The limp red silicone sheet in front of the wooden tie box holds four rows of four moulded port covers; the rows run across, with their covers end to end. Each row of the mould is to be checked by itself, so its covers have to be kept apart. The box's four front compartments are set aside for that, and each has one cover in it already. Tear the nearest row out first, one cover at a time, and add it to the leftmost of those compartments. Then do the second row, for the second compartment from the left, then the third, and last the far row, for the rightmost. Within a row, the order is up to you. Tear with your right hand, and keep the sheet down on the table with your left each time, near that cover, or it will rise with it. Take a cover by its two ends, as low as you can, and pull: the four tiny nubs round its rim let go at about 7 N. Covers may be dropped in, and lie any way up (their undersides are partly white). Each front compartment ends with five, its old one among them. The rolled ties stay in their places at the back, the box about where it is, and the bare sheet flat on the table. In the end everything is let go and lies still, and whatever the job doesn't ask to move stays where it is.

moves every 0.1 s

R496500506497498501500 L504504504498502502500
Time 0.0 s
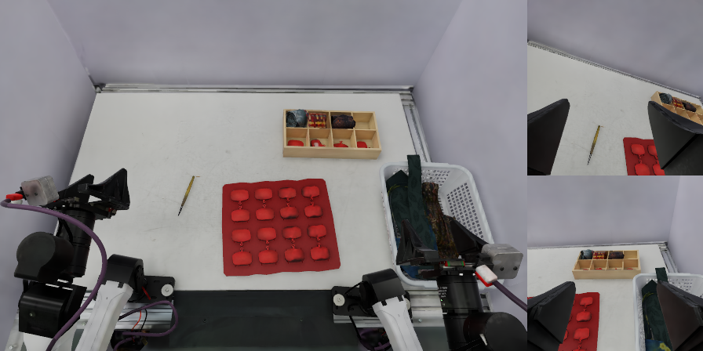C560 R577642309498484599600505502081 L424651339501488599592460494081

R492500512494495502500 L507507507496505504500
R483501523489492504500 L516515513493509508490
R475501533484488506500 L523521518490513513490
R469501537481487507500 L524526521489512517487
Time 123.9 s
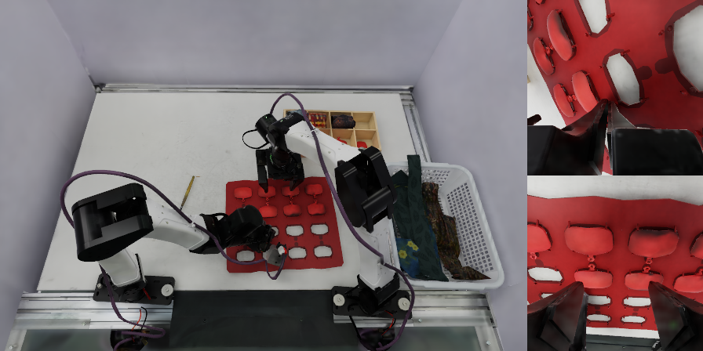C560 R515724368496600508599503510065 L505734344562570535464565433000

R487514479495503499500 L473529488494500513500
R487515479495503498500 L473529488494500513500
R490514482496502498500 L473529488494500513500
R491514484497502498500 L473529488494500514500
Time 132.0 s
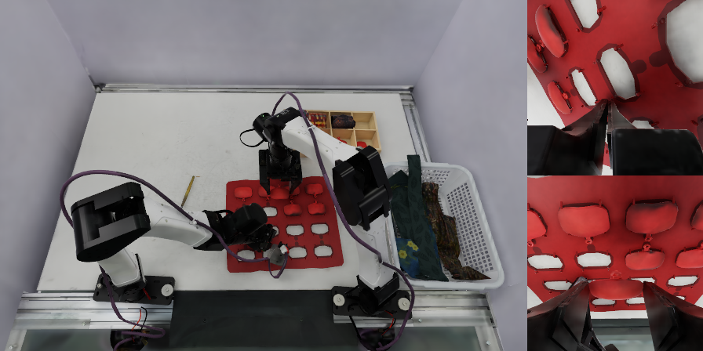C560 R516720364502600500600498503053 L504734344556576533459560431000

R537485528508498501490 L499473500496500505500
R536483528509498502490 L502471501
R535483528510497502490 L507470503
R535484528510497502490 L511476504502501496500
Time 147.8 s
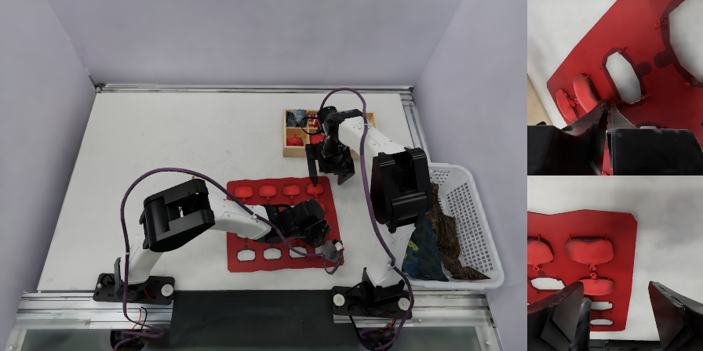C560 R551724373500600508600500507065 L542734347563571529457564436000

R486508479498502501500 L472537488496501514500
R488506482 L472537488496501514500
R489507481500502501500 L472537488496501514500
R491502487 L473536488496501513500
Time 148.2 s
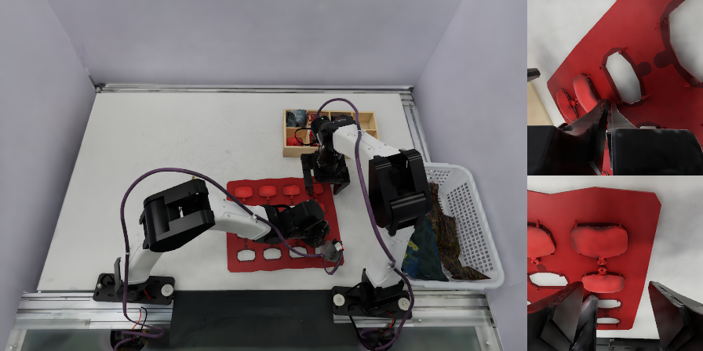C560 R548728367499600504600500508065 L542734347564571530458565436000

R492501491 L473536488496501513500
R493502491 L473536488496501514500
R493502490 L473535488496501514500
R493501490 L473536488496501514500
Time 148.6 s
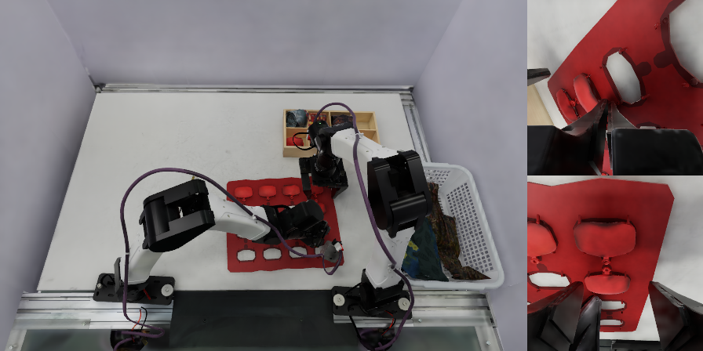C560 R547730365499600504600501508065 L542734347564570530458565437000

R493501492501502501500 L473536488496501514500
R494500492 L474535489495501514500
R495501490 L474535489495501514500
R494502490 L474535489495501514500
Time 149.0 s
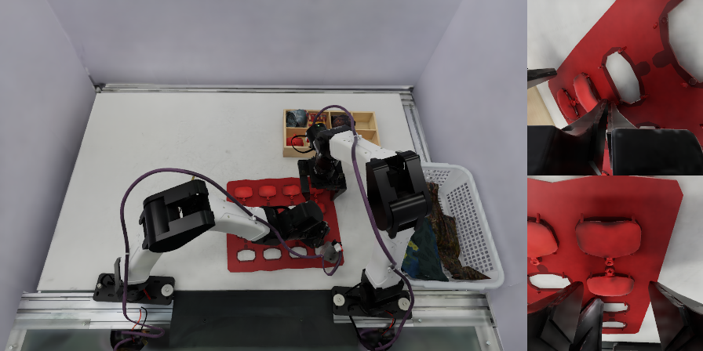C560 R546732363499600504600501507065 L541734347564570531458566437000

R495500491 L474535489495501514500
R495499494 L474535489495501514500
R496497496 L474535489495501514500
R497496496 L474535489495501514500
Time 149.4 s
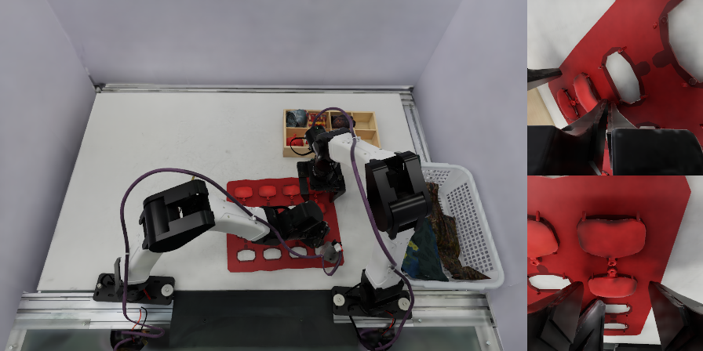C560 R545732363499600504600501507065 L541734347564570531458566437000

R497496495 L474535489495501514500
R497496495 L474535489495501514500
R497497495 L474535489495501514500
R499498497 L474535488495501514500
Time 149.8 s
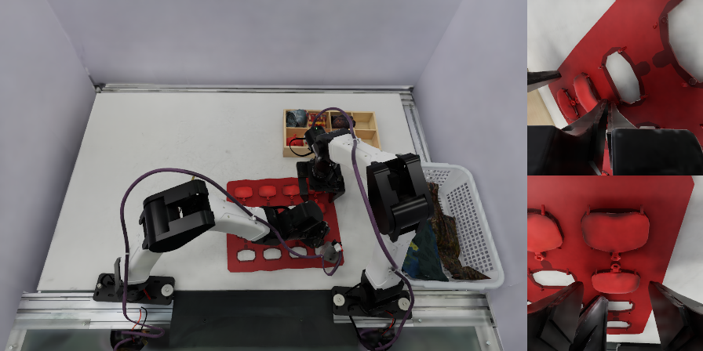C560 R544731362498600505600501506065 L541734347564570531458566437000

R500500498 L474535489495501514500
L474535489495501514500
L474535489495501514500
R500506497497499499500 L474535489495501514500
R500511495495500498500 L474535489495501514500
R501516493493500497500 L474535489495501514500
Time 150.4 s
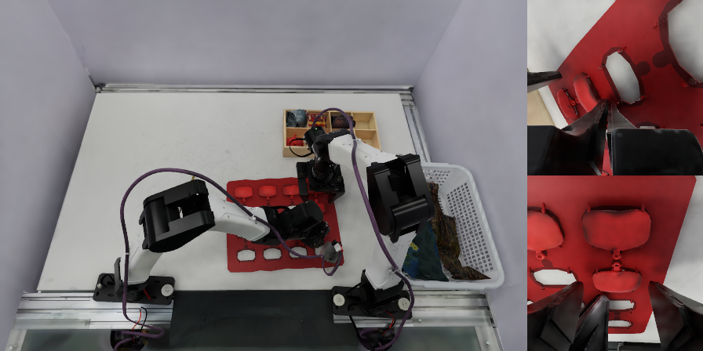C560 R544731362498600505600501506065 L541734347564570531458566437000

R502521491491500497500 L474535489495501514500
R503526489489499496500 L474535489495501514500
R504527488489499496500 L474535489495501514500
R504520491491499497495 L474535489495501514500
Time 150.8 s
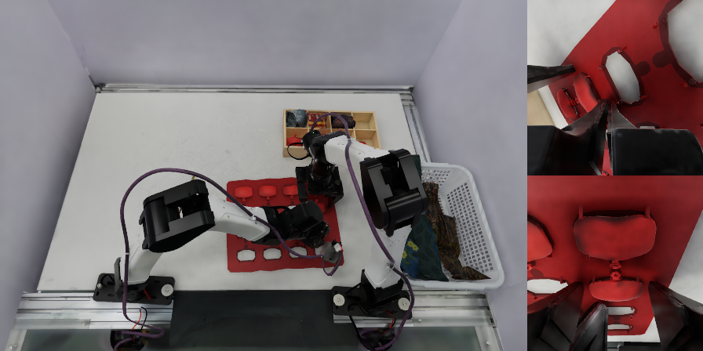C560 R545736360500600499600500505064 L541734347564570531458566437000

R503517492493499497495 L474535489495501514500
R503517492493499497487 L474535489495501514500
R503517493493499497490 L474535489495501514500
R502514494494499498483 L474535489495501514500
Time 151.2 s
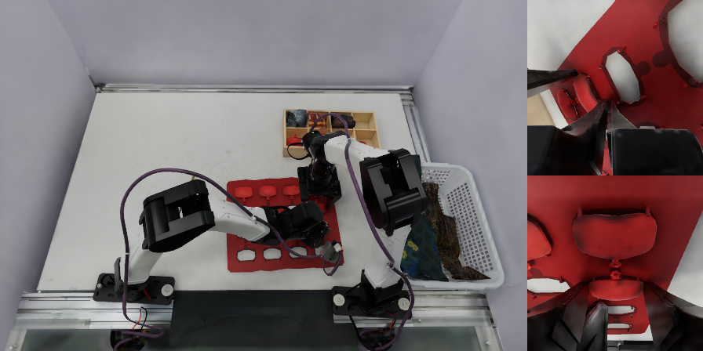C560 R545736360501600499600499505054 L541734347564570531458566437000

R502512495495499498488 L474535489495501514500
R501508497497499499488 L474535489495501514500
R501504498498499500488 L474535489495501514500
R500500500499499500490 L474535489495501514500
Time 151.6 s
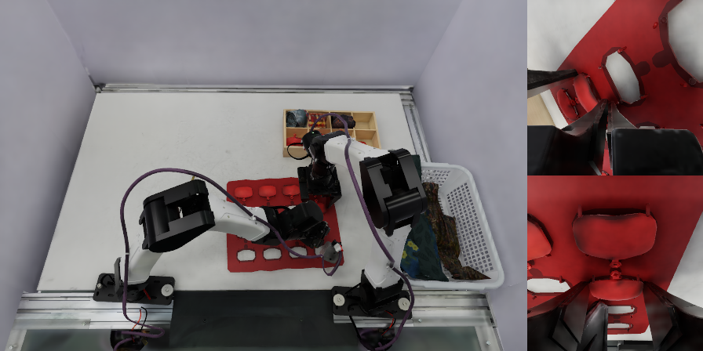C560 R545736360501600498600499505053 L541734347564570531458566437000

R500496501500499500490 L474535489495501514500
R500487501 L474535489495501514500
R500479501 L474535489495501514500
R500467502 L474535489495501514500
R499454502 L474535489495501514500
R499448502 L474535489495501514500
R500450502 L474537488494501514500
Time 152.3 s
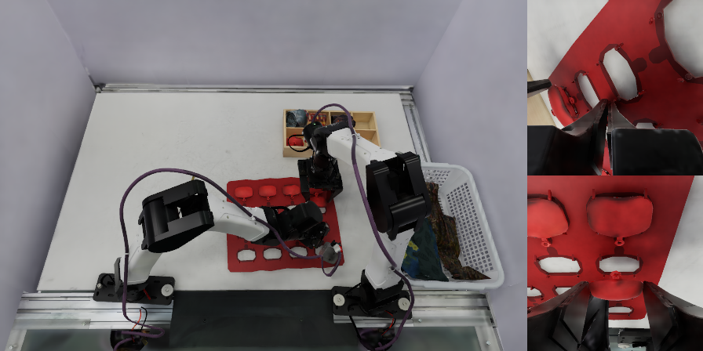C560 R544725361499600501600501506053 L541734347564571531457566438000

R502469497 L477535489494501513500
R504486494496500498490 L477535489494501513500
R504494494496500498490 L477535489494501513500
R502495498 L477535489494501513500
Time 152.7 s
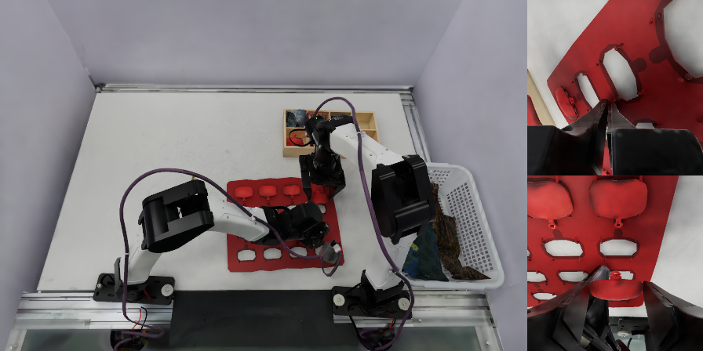C560 R544721360500600500600501506053 L541734347564571531457566438000

R501495500 L477535489494501513500
R501496501 L477535489494501513500
R500497502 L477535489494501513500
R501498502 L477535489494501513500
